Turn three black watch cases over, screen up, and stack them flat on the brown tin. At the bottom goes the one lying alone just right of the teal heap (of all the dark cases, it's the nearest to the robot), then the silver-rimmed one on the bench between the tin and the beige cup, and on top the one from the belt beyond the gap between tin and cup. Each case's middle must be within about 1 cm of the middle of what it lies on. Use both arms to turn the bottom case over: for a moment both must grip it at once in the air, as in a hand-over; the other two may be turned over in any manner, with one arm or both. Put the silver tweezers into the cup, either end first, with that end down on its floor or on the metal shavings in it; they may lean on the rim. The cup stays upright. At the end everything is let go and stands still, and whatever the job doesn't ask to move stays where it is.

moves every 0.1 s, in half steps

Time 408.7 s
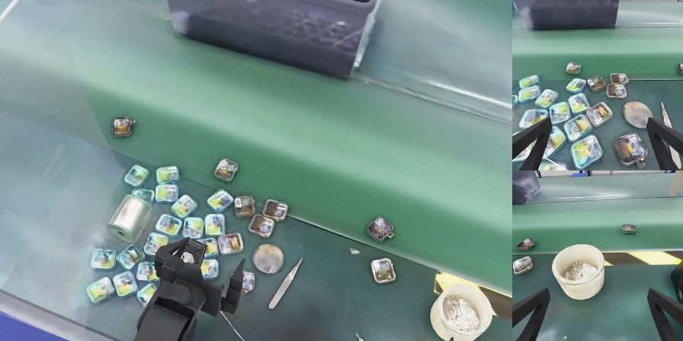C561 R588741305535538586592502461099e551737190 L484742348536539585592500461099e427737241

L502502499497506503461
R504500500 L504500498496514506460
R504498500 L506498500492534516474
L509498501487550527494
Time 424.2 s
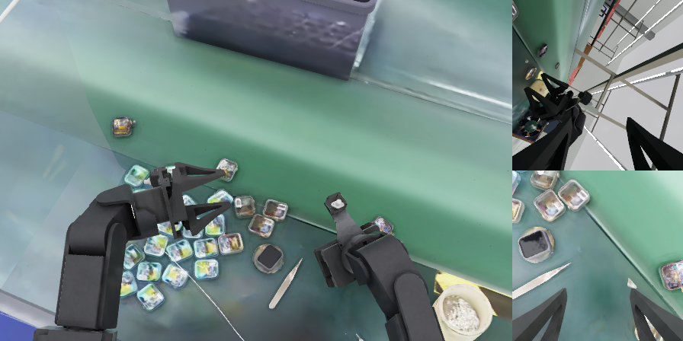C561 R537750351477587543590502544063e575713256 L489718364596503528487416552056e427729278

R624512475490542496500
R609528475490536496500
R592536476491532495500
R554544480492520497500
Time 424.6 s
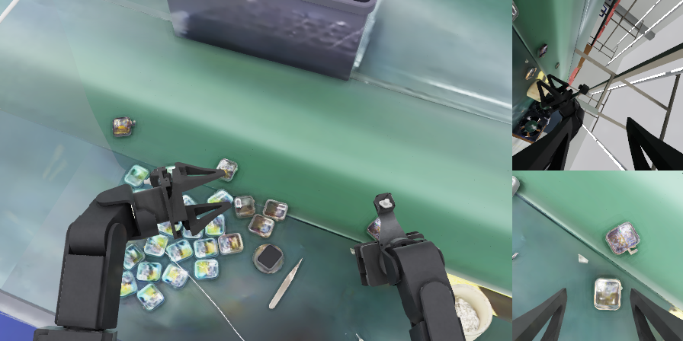C561 R554752349490590543597500522063e579714252 L489718364596503528487416552056e427729278

R528548480494508500500
R522546480494504500500
R518542480496504500500
R517532482
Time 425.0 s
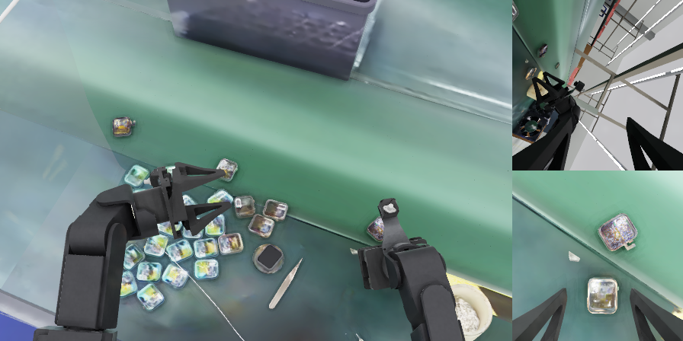C561 R556756349491590543598500521063e579714252 L489718364596503528487416552056e427729278

R512526482
R513520484
R513518484
R511518485
R511518485
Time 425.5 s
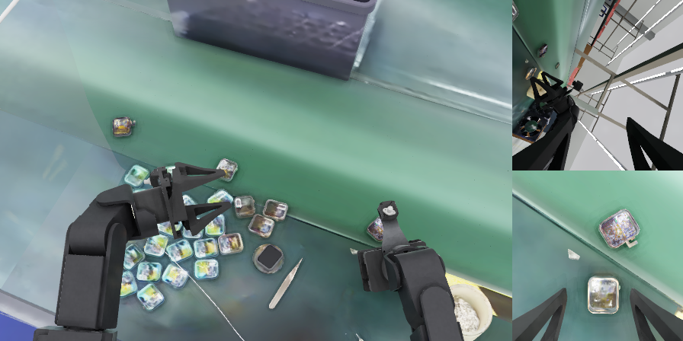C561 R555758348491590542598500520063e579715251 L489718364596503528487416552056e427729278

R512516487
R514508492
R511502495
R504500500
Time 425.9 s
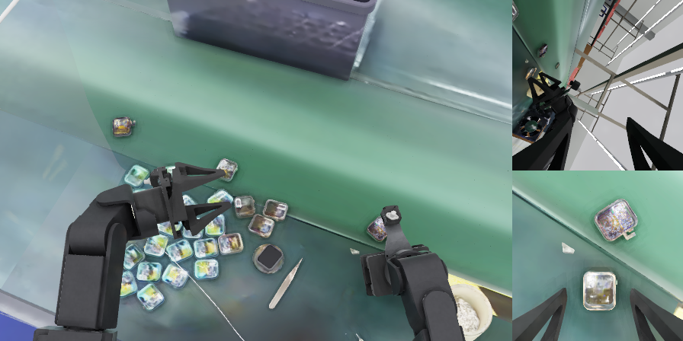C561 R557759347492591541598500520063e579715250 L489718364596503528487416552056e427729278

hold
hold
R500508500
R502516499
R501522497
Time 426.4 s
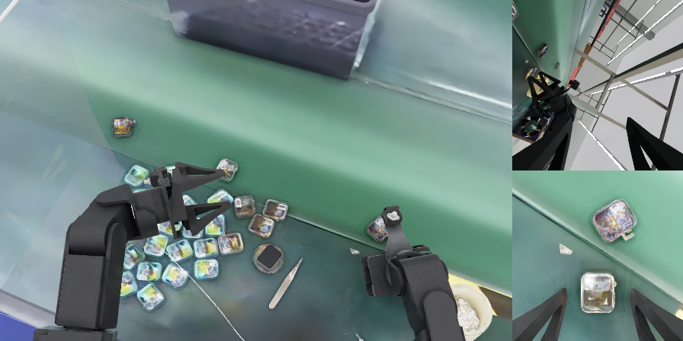C561 R558760347492590542598500519063e579715250 L489718364596503528487416552056e427729278

R500524496
R497518497
R495514498
R494510500
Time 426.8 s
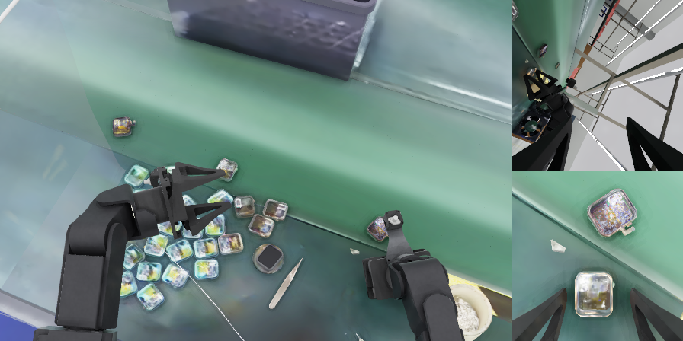C561 R559763347492590542598500518063e579716250 L489718364596503528487416552056e427729278

R492508501
R491506499
R489504500
R490502502
R490502502
R489502500
R494502500
R496502500
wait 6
